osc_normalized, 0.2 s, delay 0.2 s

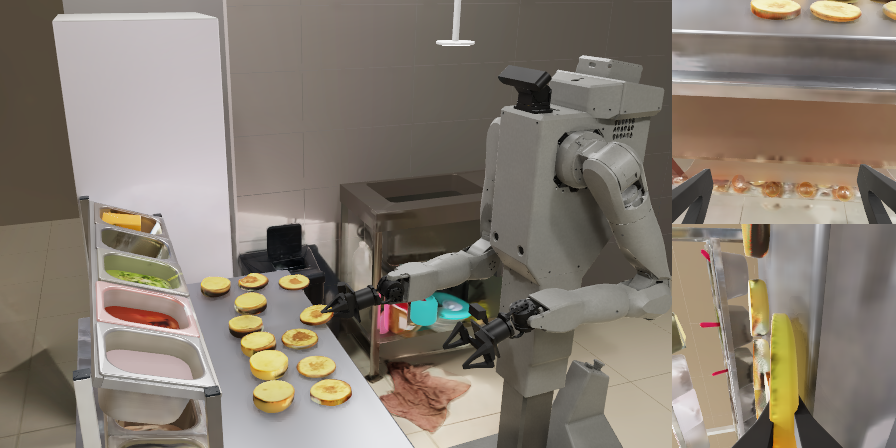R 675 -95 15, 98 -4 -20, -20 1 -98, 7. L 451 245 17, 93 -1 -35, 0 -100 2, 89. Base. Camera 1275 1469 895, -35 -87 -34, -93 38 0

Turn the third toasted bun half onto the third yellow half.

[0.002, 0.004, 0.044, -0.039, 0.045, 0.008, 0.86, 0.000, 0.000, 0.000, 0.000, 0.000, 0.000, -0.99, 0.000, 0.000, 0.000]
